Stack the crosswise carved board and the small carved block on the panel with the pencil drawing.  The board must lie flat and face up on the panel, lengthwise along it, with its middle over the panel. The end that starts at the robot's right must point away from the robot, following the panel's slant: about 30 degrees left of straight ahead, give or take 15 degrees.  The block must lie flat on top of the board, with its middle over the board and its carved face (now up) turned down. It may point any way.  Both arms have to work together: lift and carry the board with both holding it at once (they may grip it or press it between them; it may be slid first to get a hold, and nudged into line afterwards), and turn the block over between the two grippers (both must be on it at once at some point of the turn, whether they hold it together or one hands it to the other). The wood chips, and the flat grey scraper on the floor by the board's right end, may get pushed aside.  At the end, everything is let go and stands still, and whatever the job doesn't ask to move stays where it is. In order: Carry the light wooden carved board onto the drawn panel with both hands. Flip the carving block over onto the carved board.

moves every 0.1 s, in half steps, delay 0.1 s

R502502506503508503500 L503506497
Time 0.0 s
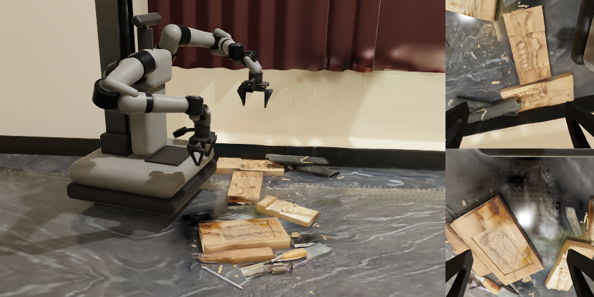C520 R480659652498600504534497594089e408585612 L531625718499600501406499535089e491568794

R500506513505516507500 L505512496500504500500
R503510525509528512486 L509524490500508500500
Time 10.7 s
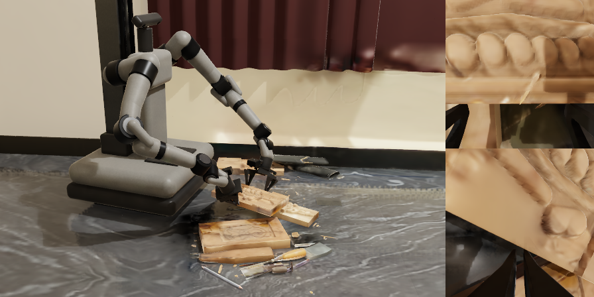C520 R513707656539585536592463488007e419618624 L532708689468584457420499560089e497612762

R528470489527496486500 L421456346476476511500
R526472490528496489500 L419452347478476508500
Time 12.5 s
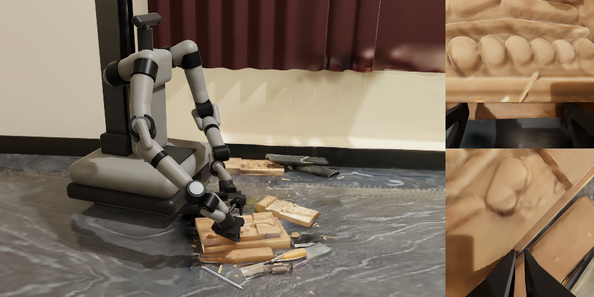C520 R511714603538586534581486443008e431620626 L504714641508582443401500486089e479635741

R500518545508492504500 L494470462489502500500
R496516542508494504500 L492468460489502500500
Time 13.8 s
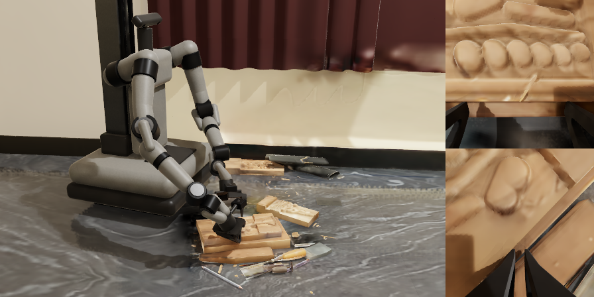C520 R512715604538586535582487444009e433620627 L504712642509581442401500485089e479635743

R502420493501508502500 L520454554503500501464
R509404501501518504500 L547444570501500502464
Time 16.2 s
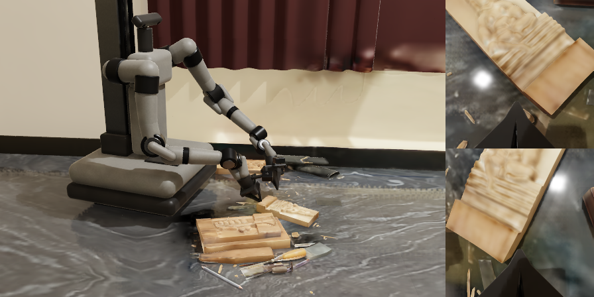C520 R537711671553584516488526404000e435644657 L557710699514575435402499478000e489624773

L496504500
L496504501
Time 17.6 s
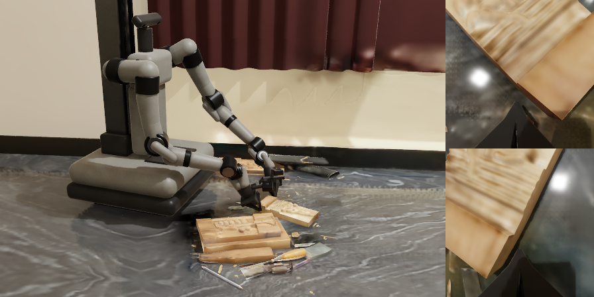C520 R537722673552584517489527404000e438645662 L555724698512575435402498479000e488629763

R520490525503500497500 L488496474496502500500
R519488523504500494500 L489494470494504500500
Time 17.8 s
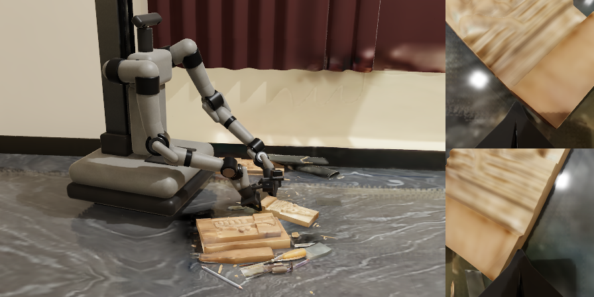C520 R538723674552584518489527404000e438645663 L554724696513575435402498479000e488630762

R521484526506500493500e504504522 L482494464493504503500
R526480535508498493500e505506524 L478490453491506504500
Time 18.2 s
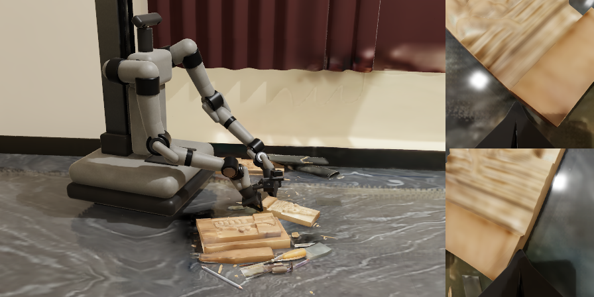C520 R539722674552584516488526404000e439645665 L554724696513574434402497478000e487630762

R516438548511496489500 L464454456490508502500
R507428542512494491500 L458438451491508504500
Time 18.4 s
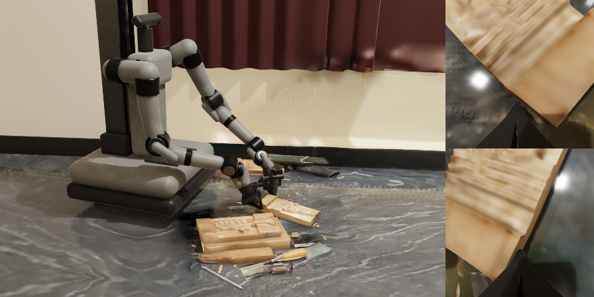C520 R538720675552583517487528405000e437646665 L554721697513574435403498478000e487629766

R504412535512486491500 L457416448489502504500
R507402530512478491500e486502490 L458402445488496502500
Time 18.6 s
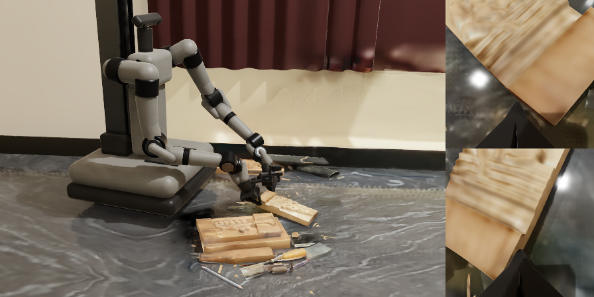C520 R537714675553583519488529405000e434647665 L552716697514575435403497476000e487627771

R510398522510468492500e501488468 L457394441493492503500
R515400518512460491500 L453392443497492503500
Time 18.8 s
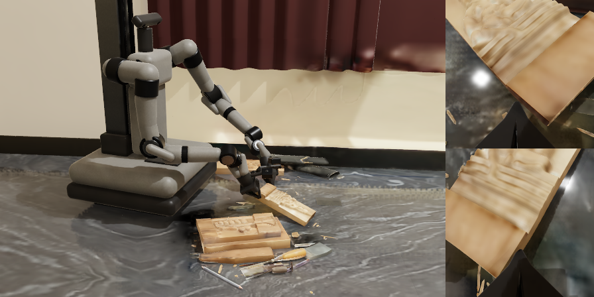C520 R536706674552583523495530405000e433647662 L551708696518575436404498471000e487625778

R516402513512454491500 L452392439501496502500
R520400514512452491500 L453394437501500504500e507484508
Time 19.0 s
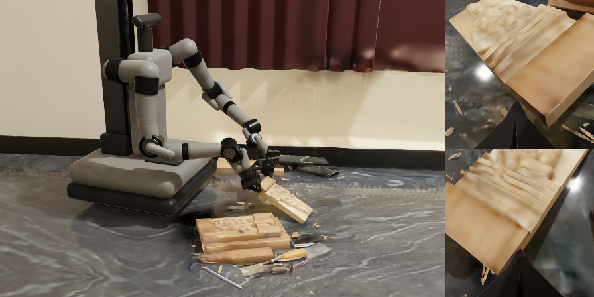C520 R536699672549582531507531405000e434643655 L549700696521577440406499465000e487621781

R517404517511450496500 L455396436500502506500e512486498
R516408520512450498500 L457394435498504505500
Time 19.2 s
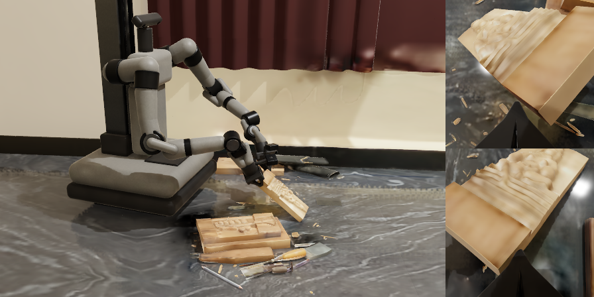C520 R538691669544581538521532408000e437637646 L547692695523581446407501463000e488619783

R511408519511450500500 L456390433497510503500
R511404519511450500500 L459384430497514503500
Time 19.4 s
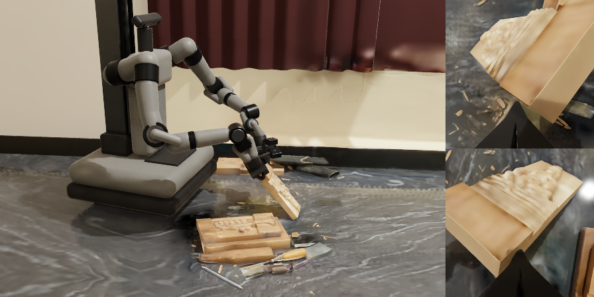C520 R538683667537581545534534412000e441628639 L545684694522584450408501461000e489617783

R511394517511452500500 L459374430494518500500
R507384514511454502500 L459366426490522497500
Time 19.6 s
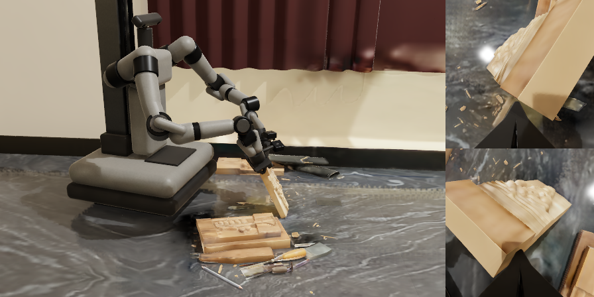C520 R538675665527582551545536418000e445617633 L543676692520586452407501463000e492613783

R493382509512466504500 L452366422486530490500
R476386509511474507500 L446372424486536484500
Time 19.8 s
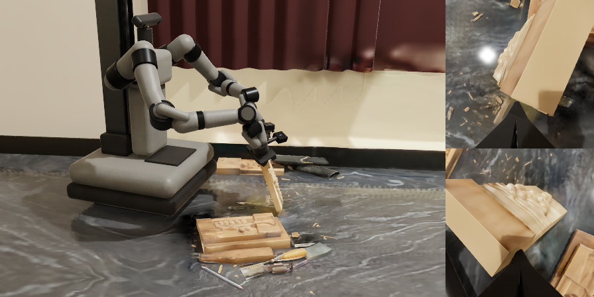C520 R539665661520582554553537424000e448606629 L541666689519586452405503468000e494609782

R442422498512482510500 L420406417485538482500
R419452490512486510500 L406434409484538480500
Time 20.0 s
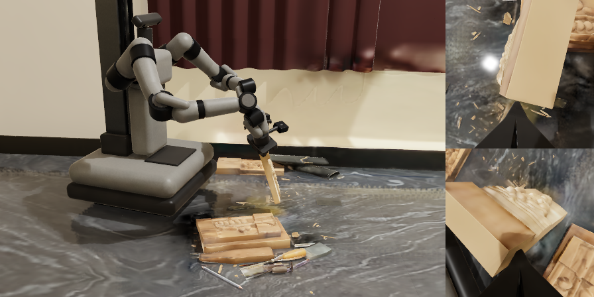C520 R536655657516582554556538426000e447599626 L536656684518584449403508478000e495605783

R402478479515490511500 L397456402482536481500
R400490473513492512500 L400456399480532480500
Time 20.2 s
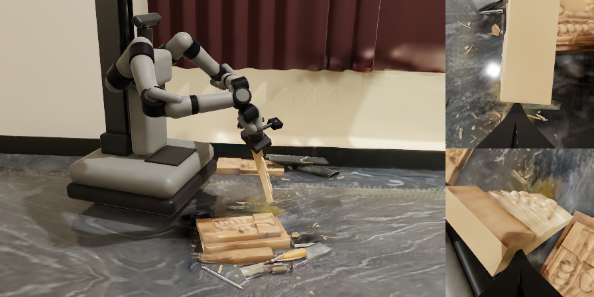C520 R529651652512582556556541427000e441594621 L527655679516583446401512489000e495605782

R403498468514494508500 L406456398477528479500
R405502467513496506500 L411456399478526481500
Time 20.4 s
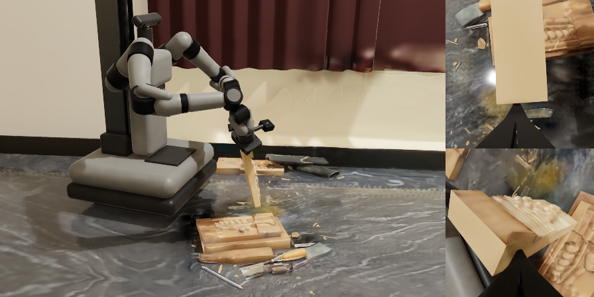C520 R519650645510582556554543428000e433591617 L518655672515581443401517498000e495606779

R402506466513498506500 L409460399479524484500
R401510464513498506500 L409462399479522484500
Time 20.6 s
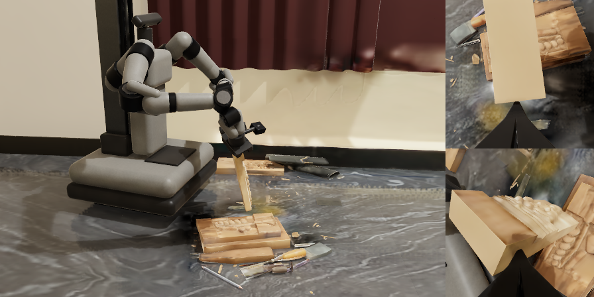C520 R511651638510582557553544427000e425588614 L509655665514578439402521505000e495609775

R403512464512498504500 L412464401480518486500
R402514466512500504500 L411468405481514490500
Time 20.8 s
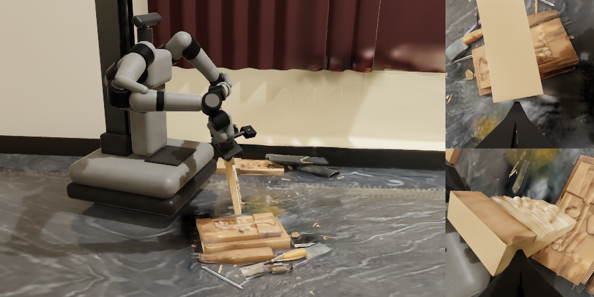C520 R502652631510581557551545427000e417584612 L501655658513576436404525511000e495612770

R409514472510500503500 L417470409485510493500
R416514476509498501500 L423470414486506497500e472558419
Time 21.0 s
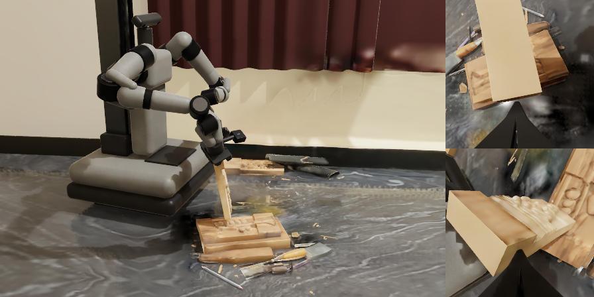C520 R493653624510581557549546426000e410579612 L492656652511575435405527514000e494616763

R432512485509496501500 L437468423486502497500e465558428
R440514493511496502500 L439470433487502499500
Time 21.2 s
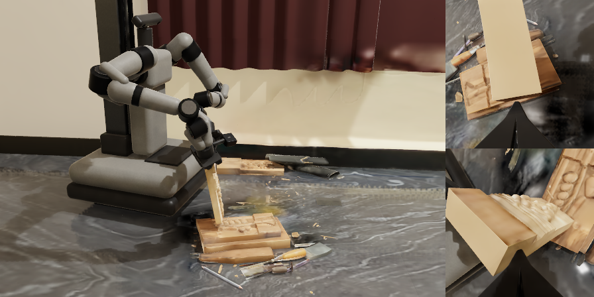C520 R485654618511582556549545425000e405574612 L486657646512574434405528515000e492621757

R456512508513496501500 L453472447489502498500
R468508512513496500500 L465466453489502498500
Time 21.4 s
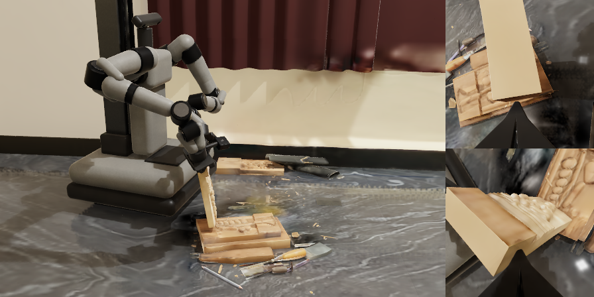C520 R480655615510582556548545425000e402571613 L481658642511574434405528515000e489625752

R486502525513494500500 L483466466489500498500e482518475
R493502533513496501500 L492464473489500498500e488514485
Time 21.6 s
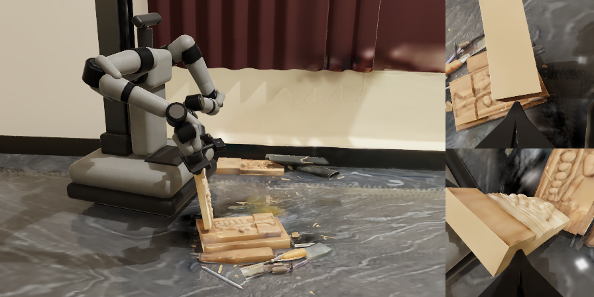C520 R478655613511582556549545425000e401569613 L479658640512574434405528515000e487626749

R497502537513496501500 L493466477487502500500
R497502537513496500500 L495464476487502500500
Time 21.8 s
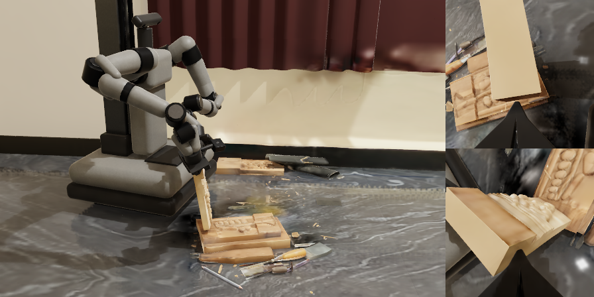C520 R477655612511582556548545425000e401569613 L478658640512574434405528515000e486628749

R499502537513494500500 L496462478489502498500
R499502537513494500500 L498462477489502498500
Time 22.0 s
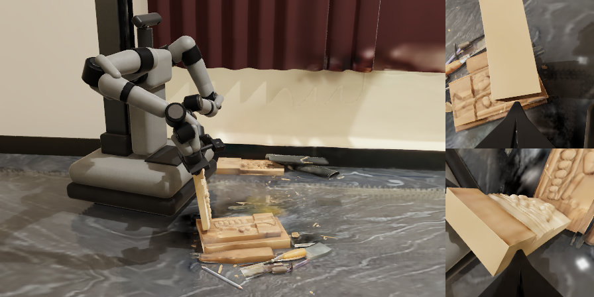C520 R477655612510582556548545425000e401569613 L478658640512574434405528515000e486628749

R499502537513494500500 L498464477489502498500
R499502537513494500500 L498462477489502498500
R489514538513494500500 L493468481489502498500
R477524541513496500500 L486472484489502498500
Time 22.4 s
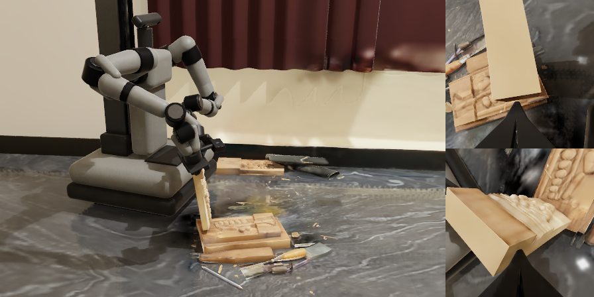C520 R477655612511582556548545425000e401569613 L478658640511574434405528515000e486628749

R484532542513496501500 L491480482489502498500
R498530539511496500500 L502486482489500498500e488512502
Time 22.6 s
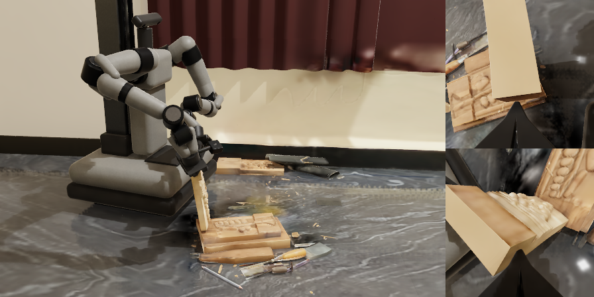C520 R475658613510582556548546425000e400568613 L477659640511574434405528516000e486628749

R525518540512494498500 L522482479489500498500e495506504
R535516542513494500500 L528482483492502501500
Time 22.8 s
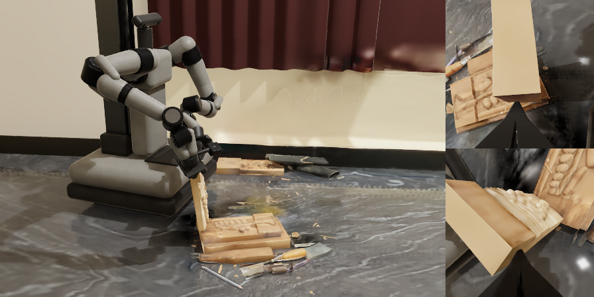C520 R475658612511582556548545425000e401569613 L478659639512573433406530515000e485629750

R545516545515496499500 L539484485494500500500
R551518545515496499500 L547484482492498501500
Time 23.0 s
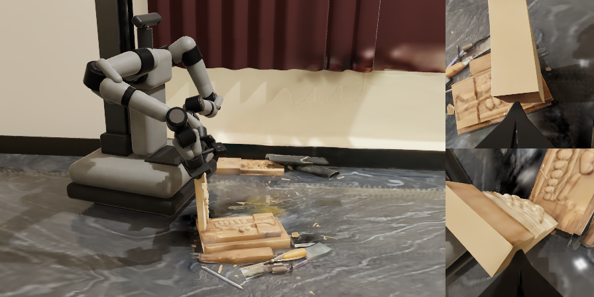C520 R479659612511583555548544424000e403573612 L481659639512573432405529514000e486628751

R562520545511496494500 L557484481491496504500
R571520548509498490500 L563488481493494505500
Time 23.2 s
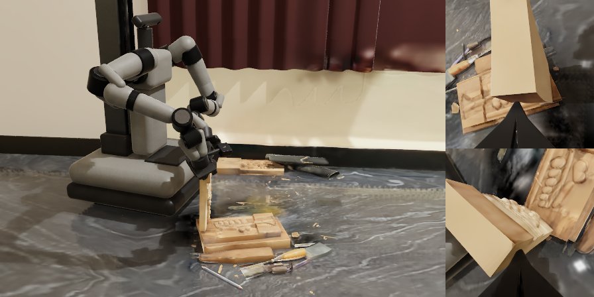C520 R485659611513583555549543424000e405577612 L487659639513572432405529512000e487627751

R581526546508500486500 L571494480492492507500
R588532548508498486500 L573496477492492507500
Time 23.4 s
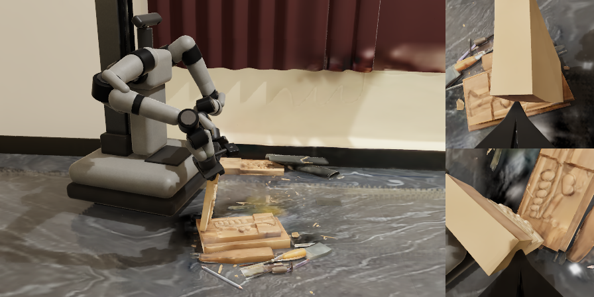C520 R492660611517583553549540422000e408582611 L495660638514572432404527509000e488626752

R594542550507500485500 L576506476492490507500
R600546550506500483500 L576514474491490510500
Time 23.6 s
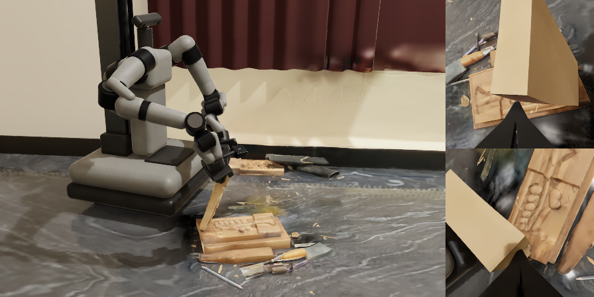C520 R500663611522583551549536420000e412588612 L505663638516572433403525504000e489626752

R599558548504500482500 L570524470489490511500
R599566548503502480500 L565532467486490509500
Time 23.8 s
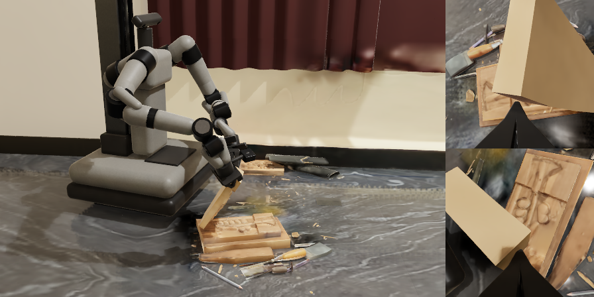C520 R509668611527583548549531418000e418595613 L514667638517573434402522498000e489626751

R591578549504502477500 L555542464486490509500
R584586552505502479500 L548548463486490509500
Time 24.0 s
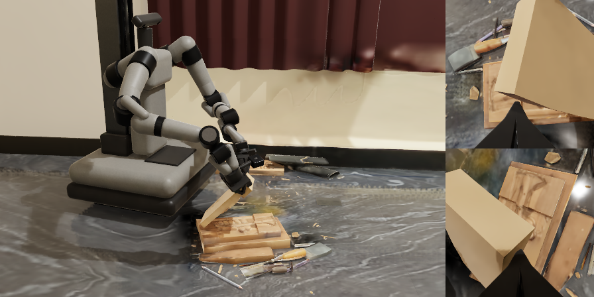C520 R518674611534582545548526416000e423602616 L523673638519572433402519492000e489627749

R573594552505502479500 L538554460486490509500
R568594551504502477500 L531554458486490509500
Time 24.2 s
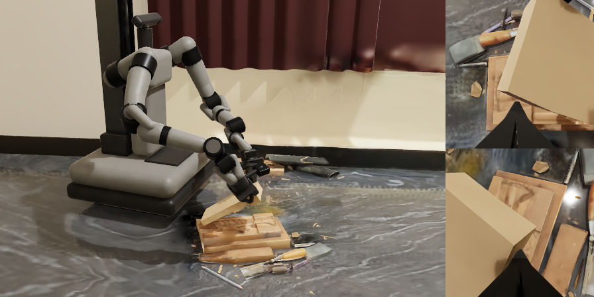C520 R524683611541581542547521414000e427609619 L530682638521572434402516486000e487628746

R555590550504504477500 L520548456486490509500
R547584551505504479500 L513540455486490509500
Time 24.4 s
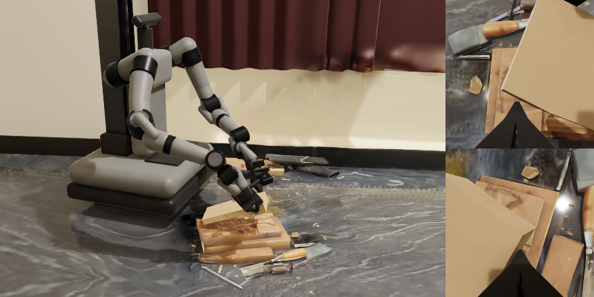C520 R529692611548579539545516412000e431616624 L535691638523572434403513480000e485630742

R535568547504502483500 L503528456486494507500
R527554543503500486500 L495518459487496505500
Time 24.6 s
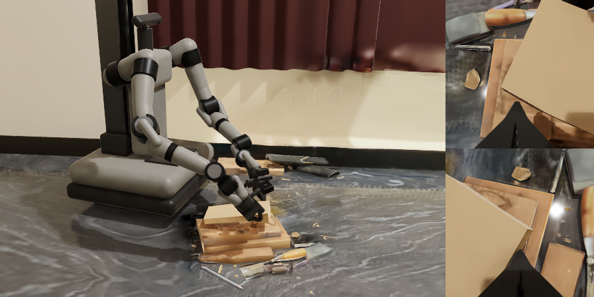C520 R532700611553576536543512411000e434620628 L538699638524572435404510475000e484630737

R521538539504498488500 L492504460488498502500
R518530536505498492500 L490496461490500502500
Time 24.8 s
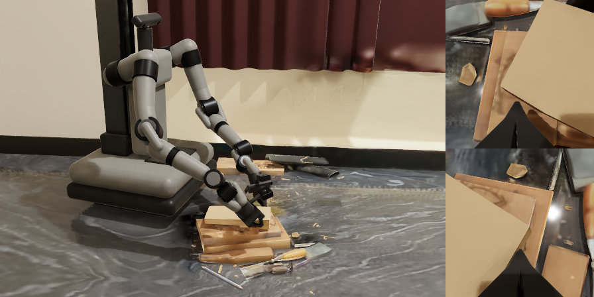C520 R533705611556575535542510410000e436623631 L538704638525572435404508472000e483631734

R518516538504496494500 L492480462489502500500
R517504539505496496500 L490472463489502500500
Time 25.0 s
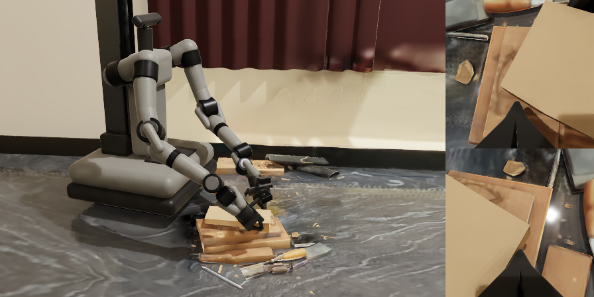C520 R533707610558574534541509409000e437624632 L538706638525572435405507471000e482631733

R513504540505494496500 L489472464491504499500
R513504540505494496500 L489472464491504499500
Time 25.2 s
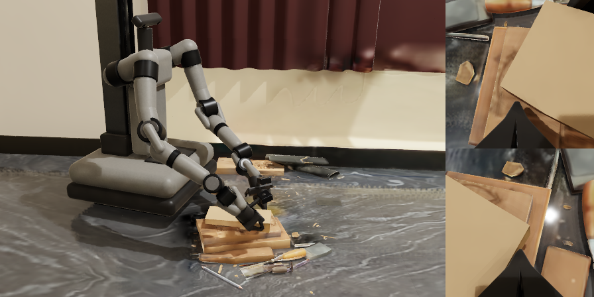C520 R533707610558574534541509409000e438624632 L539706637526571435405507471000e482630732

R513504540505494496500 L489472464491504499500
R513504540505494496500 L489472466491504499500
R513504540506494498500 L489472466491504499500
R513504540506494498500 L489472466492504501500
R511500528503496497500 L492476478494504500500
R508498516 L494480489496502500500
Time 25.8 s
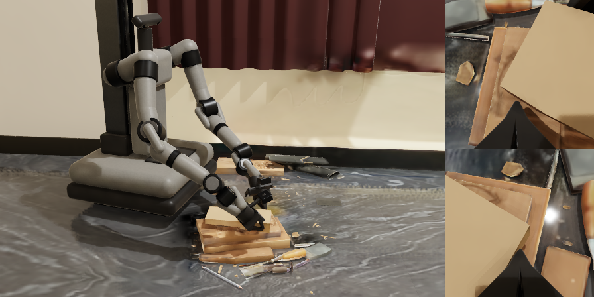C520 R533707610559574534541509409000e438624632 L539706637526571435405507470000e482631733

R504494500499498498500 L494486502498502501500
R501490485497500499500 L499496515500500500500
